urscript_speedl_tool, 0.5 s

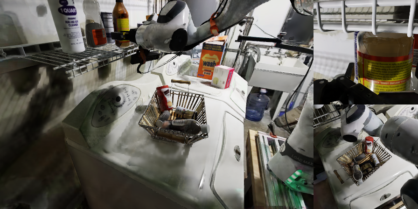R -158 91 750, -68 5 73, -73 1 -69, 85. Camera 456, 2 52 85, 100 -5 0

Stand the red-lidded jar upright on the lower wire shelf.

speedl(in_tool([-0.001, 0.000, 0.000, 0.00, 0.00, 0.00]), a=5)
rq_move(0)
